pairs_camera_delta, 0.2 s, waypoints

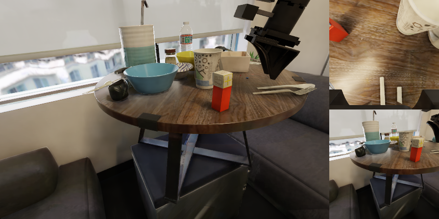R 283 -98 421, -23 81 54, 18 -51 84, 41. Camera 189, -6 -88 -47

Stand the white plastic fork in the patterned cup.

position x=+6 y=+4 z=-1 rotation rx=-3.0 ry=-0.8 rz=-2.5 grip=+1
